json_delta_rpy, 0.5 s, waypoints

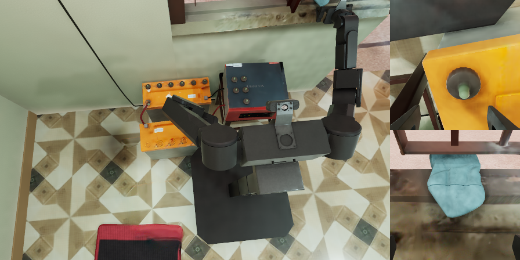R 647 -401 938, 89 0 -47, 0 -100 1, 99. L 224 164 426, 1 -2 -100, 15 99 -1, 56. Camera -165 293 1837, 29 -2 -96, -8 -100 0

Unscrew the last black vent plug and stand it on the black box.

{"right": {"position": {"x": 0.1, "y": 0.2, "z": -0.1}, "grip": 1.00}, "left": {"position": {"x": -5.6, "y": 7.2, "z": -24.5}, "rotation": {"roll": 0.5, "pitch": 0.1, "yaw": 0.7}, "grip": 0.58}}
